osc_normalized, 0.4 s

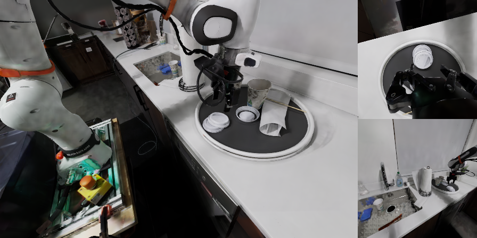R 547 -145 106, -17 0 -99, 13 99 -2, 88. Camera 266 -511 477, 20 71 -68, 90 -41 -15

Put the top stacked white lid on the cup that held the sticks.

[-0.009, -0.001, -0.027, -0.007, 0.014, 0.004, -1.00]
